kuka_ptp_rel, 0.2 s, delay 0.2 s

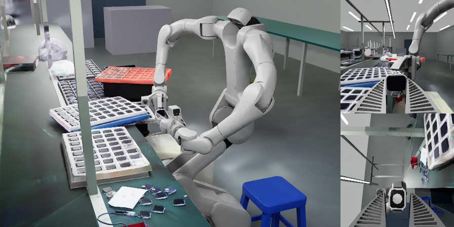R joints 1 -67 -148 -106 137 -8 58, 386 -31 206, 30 95 0, 0 0 -100, 53. L joints 43 62 88 -87 -65 -41 -56, 386 -3 207, 1 -100 0, -100 -1 1, 41. Camera 950 1690 861, -32 -88 -34, -94 34 0

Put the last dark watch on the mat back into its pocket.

R: PTP_REL {A1 1.46, A2 -2.04, A3 -1.22, A4 2.88, A5 -2.06, A6 -3.46, A7 2.83}
R: GRIP(54.3)
L: PTP_REL {A1 -0.19, A2 0.84, A3 -0.18, A4 1.72, A5 -1.74, A6 -0.58, A7 -2.96}
L: GRIP(35.8)
